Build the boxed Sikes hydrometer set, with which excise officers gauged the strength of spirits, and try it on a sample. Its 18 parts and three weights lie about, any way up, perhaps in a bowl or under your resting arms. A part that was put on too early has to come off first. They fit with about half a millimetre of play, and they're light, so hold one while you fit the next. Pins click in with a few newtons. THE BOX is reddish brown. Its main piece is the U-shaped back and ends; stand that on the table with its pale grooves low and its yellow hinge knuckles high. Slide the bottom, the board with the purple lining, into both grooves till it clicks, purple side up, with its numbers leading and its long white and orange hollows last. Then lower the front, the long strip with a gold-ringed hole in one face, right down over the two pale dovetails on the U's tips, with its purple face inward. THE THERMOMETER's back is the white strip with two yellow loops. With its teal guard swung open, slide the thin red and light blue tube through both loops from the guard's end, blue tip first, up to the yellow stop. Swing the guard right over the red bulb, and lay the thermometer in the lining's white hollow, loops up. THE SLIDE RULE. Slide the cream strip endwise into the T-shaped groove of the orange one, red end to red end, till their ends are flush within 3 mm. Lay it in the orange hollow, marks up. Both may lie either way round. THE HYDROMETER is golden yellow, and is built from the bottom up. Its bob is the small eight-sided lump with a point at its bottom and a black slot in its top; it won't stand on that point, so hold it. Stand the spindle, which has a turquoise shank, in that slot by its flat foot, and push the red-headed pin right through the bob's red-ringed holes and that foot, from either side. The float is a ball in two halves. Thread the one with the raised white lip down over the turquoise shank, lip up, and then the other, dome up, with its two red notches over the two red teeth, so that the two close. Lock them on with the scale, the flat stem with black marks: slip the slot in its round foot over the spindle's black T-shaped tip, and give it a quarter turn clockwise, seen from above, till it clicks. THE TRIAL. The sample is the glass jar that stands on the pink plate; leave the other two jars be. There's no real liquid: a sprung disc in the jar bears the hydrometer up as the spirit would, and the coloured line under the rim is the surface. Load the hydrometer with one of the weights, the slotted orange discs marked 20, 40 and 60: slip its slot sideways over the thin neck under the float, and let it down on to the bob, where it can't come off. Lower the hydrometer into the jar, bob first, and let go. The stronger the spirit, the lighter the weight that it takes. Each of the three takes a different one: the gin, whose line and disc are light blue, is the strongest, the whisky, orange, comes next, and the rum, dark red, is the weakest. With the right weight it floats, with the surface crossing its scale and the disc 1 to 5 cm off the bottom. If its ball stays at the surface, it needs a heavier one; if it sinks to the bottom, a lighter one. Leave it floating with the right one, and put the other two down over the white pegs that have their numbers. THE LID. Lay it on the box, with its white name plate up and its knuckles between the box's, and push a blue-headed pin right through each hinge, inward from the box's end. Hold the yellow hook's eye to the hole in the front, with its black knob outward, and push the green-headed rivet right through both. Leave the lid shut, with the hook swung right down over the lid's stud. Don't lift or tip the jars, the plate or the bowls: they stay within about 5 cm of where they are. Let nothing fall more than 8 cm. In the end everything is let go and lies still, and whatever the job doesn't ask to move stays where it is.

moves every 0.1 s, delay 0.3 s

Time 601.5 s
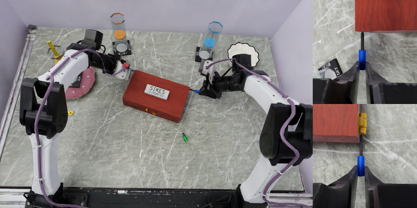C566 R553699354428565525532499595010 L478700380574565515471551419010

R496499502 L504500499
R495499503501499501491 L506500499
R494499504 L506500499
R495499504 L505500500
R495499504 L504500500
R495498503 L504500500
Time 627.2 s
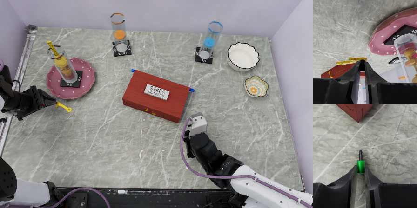C566 R538700307475563573595500532011 L421682332514595528471477593008

R578468495482507492490 L555495513518537547492
R569461488482504492490 L552498526522533549492
R559452484484501494490 L550498534524530550492
R538445478488498496490 L549496540526529550492
R523446475490496497490 L551490544528529549492
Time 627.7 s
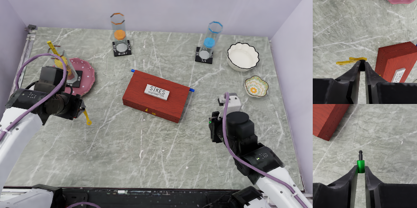C566 R564678314491568573599500512011 L450677326491590544541463583008

R508463474491495498490 L555480547531530548492
R501477476492495498490 L559475548532531547492
R499486479493497499490 L559473545531529544492
R499485482494498499490 L558473543530528542492
R498472486498500499490 L555471539528526538492
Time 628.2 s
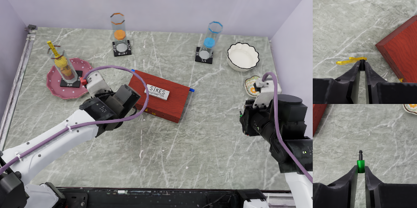C566 R575658311495572570599497510011 L473682333473563573588487545008

R497462488501501498490 L552470535526524535492
R486451499506507494490 L551474530524522534492
R475446508509513491490 L552477527522522533492
R462457528514521488490 L561480527522522533492
R462473544517530485490 L569479528523522533492
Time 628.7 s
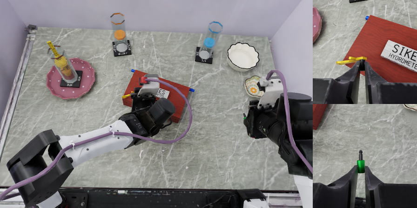C566 R574649307496572569599494512011 L495680344483529594596525509008

R464491557520536483490 L582477532524520529492
R463491566526538483490 L591474534524518525492
R462495568531536486490 L589474532522513518492
R461497565534532489490 L583478529520509515492
R466513556531526493490 L563481521516506511492
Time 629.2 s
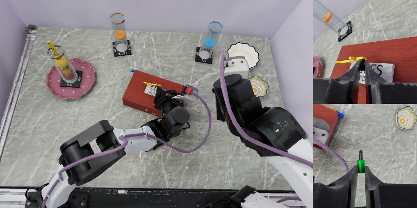C566 R552646323522564573596471497011 L520685354500507600577564496008

R469528549526521495490 L548484515513505508492
R474541540522515497490 L530486507509504506492
R474549536519511499490 L522484504508504503492
R475551531516508500490 L515485501506505501492
R476552527514507499490 L512486499505505500492
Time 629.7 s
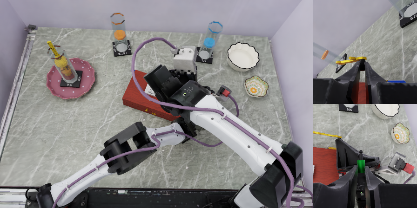C566 R537662345550542576585460466011 L544685362505492600566575503008

R486532526512506500490 L510489498504505499492
R495512526510506500490 L510489498504505498492
R501490522510505501490 L510489497504505498492
R504479519509504500490 L510489498504505498492
R505479514507504499490 L509489498504505497492
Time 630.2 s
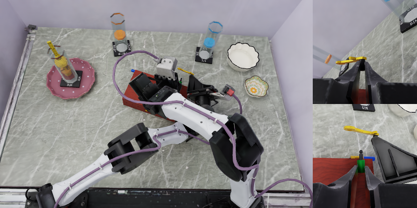C566 R530686356553536577583461460011 L545684363505491599564577504008

R503481508506503498490 L507490498504503497492
R502483504505503497490 L504493499503502497492
R502485503505503497490 L501496500502501498492
R502485502504503497490
R502486502504503497490 L498502500
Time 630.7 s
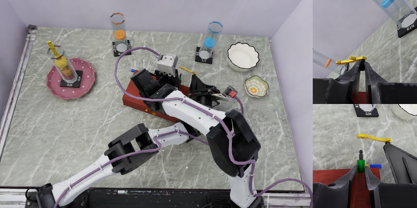C566 R530684360554534577584465457011 L548681362509488599565576504008

R502488501504503497490 L498503500
R503492499502502497490 L498504500
R503498498 L498504501
R502500499 L498504501
R501501499 L498504500
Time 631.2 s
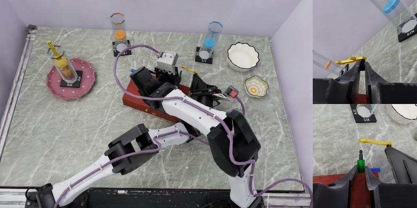C566 R531680361556529577582466454011 L548680362510486599567575504008

R500502499 L498504500
R500502499 L498504501
L498503501
hold
hold
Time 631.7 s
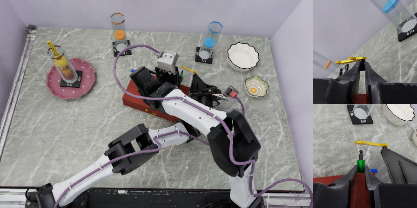C566 R532680361557529577581464453011 L548681362510486599566575504008

R500501502
R501500504500501501490
R500499505
R499498506501501502490
R500499504
R501500503
R501500502
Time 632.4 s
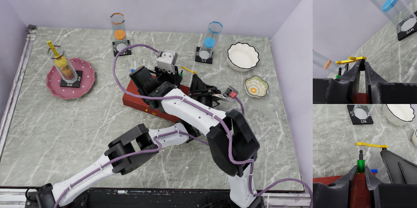C566 R531680361557529577581464454011 L548681362510487599566575504008

R501500502
R501500502
R501500502
hold
hold
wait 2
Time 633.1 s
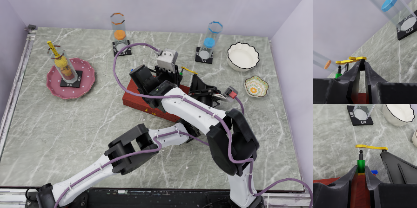C566 R532679362558529577581464453011 L548681362510487599565576503008

hold
R497501500
R495501499500499501490
R495501499
R496501499
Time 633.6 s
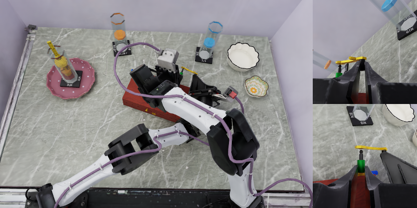C566 R532679362558529577581465452011 L548681362510487599565576503008

R498501499
R498502499
R498502498
R498502498
R499502498
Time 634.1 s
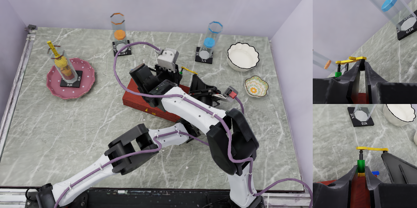C566 R531679363557529577581466452011 L548681362510487599565576503008

hold
R500502499
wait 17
R502499501
R504499502
R504498502
R502496503
R499494503503501502490
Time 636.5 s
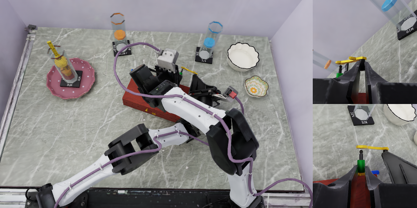C566 R532680362557529577581465453011 L548681362510487599565576503008

R498493503503501503490
R499493505503501503490
R500492506503501503490
R500492507504501503490
R500491508504502503490
R501491509504502503490
R501491509503502503490
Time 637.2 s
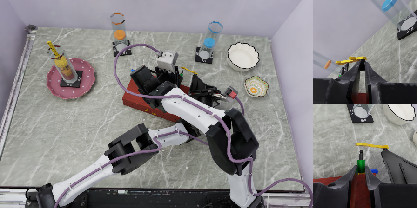C566 R532681362557530576581463454011 L548681362510487599565576503008

R500491508503502502490
R499491508503501502490
R498492506503501502490
R498492506503501502490
R498492506503501502490
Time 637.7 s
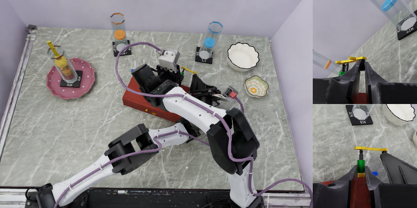C566 R533681363558529576581465452011 L548681362510487599565576503008

R498492506503501502490
R498493506503501502490
R498493506503501502490
R500495504
R501496503 L501500498
R502496502 L501500497
R501497502 L501500498
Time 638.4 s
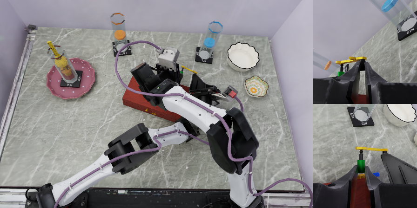C566 R532680364557529577581466452011 L547681363510487599565576503008

R501497502 L501500498
R501497502 L501500498
R501498501 L501500498
L501500498
L501500498
L501500498
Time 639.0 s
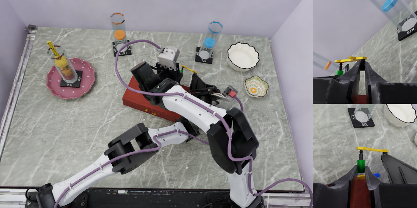C566 R532679364558529577581467452011 L547681363510487599565576503008

L501500498
L501500498
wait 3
R499500499
R497500497500499500490
R497501495
R496502494
R496501494
R496502494
R497500495
R497498495
R497498494
R497498495
R497498495
R497499495
R497498495
R497498495
R498499495
R499499495
R500499496
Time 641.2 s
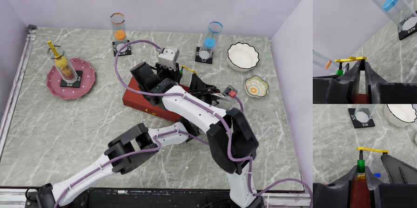C566 R531679364557529577581468452011 L547681363509487599565576504008

R500499497 L500499502
R501499497 L499500503
R501499497 L498499504
R502499498 L499499504
R502499498 L499500504
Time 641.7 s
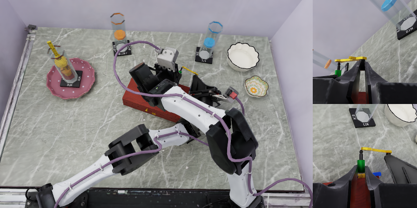C566 R531679363557528577581468452011 L548681362510487599565576504008

R502499498 L499500503
R501499498 L499500503
R501500498 L499500503
R501502499 L498500503
R501502499 L498500503
R501502499 L498500503
R500502499 L498500502
R500502499
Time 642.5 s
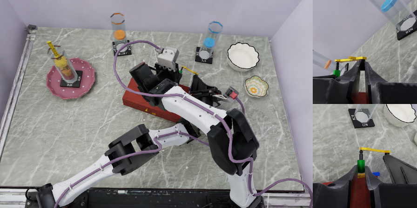C566 R531678363557528577581468452011 L548681362510487599565576503008

R500503499
R501503499
R501502499
R499503498
R496503496
R496503495
R496503495
R495503496
R495502497
R495502498502501501490
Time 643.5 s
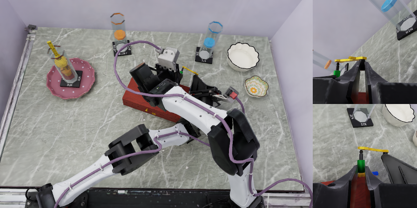C566 R532678362558529576581466451011 L548681362510487599565576503008

R497502499503502502490
R500502500503504502490
R503502502503505502490
R503502503503505501490
R503503504504505501490
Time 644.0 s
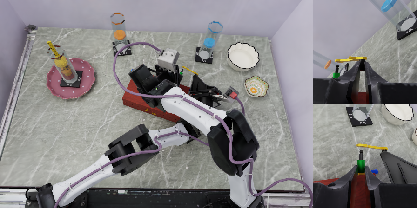C566 R531678361559528576580468450011 L548681362510487599565576503008

R502506504502504500490
R501508504501503499490
R500509505
R500511505
R500512505
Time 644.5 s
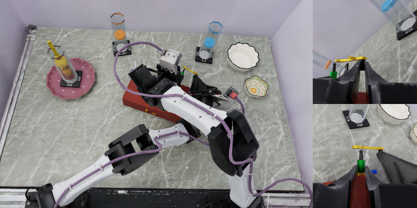C566 R532676361561526575579472445011 L548681362510487599565576503008

R499511504
R499507502
hold
R500497501
R500497501
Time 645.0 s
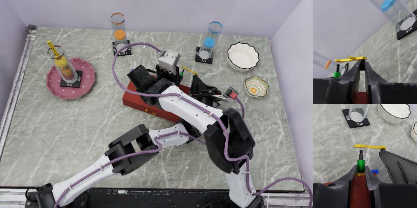C566 R532679361562525574578470445011 L548681362510487599565576503008

R500498500
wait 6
R501498501
R502497503500501501490
R502496504
R503496505501501502490
R503499504
R503502503
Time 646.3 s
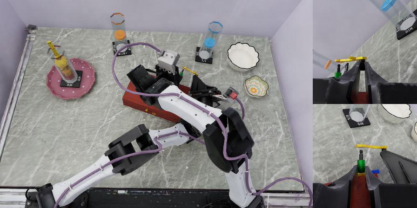C566 R531678362562525574578471444011 L548681362510487599565576503008

R502502502
R502502502
R502502502
R502502502
R502502502
R502502502
R501502502
R501502501
